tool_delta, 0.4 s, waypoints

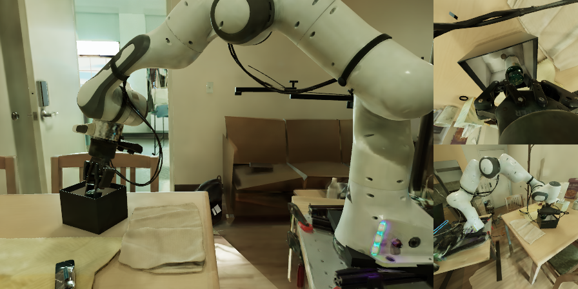R -360 334 783, -18 95 -24, 76 -2 -65, 46. Camera 434, 0 22 98, 100 -2 0

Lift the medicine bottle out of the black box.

R499498502501499501457
